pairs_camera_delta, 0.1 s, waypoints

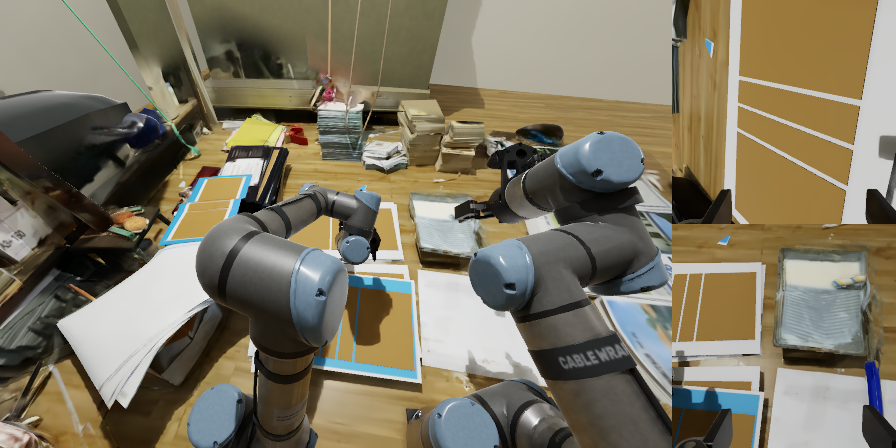R 329 -12 632, 3 21 98, 100 2 -3, 88. L 24 47 1001, -8 -7 99, 8 99 7, 87. Camera 894, -1 -68 -73

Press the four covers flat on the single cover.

L: position x=+0 y=-2 z=-4 rotation rx=+0.4 ry=+0.2 rz=+0.0 grip=+1
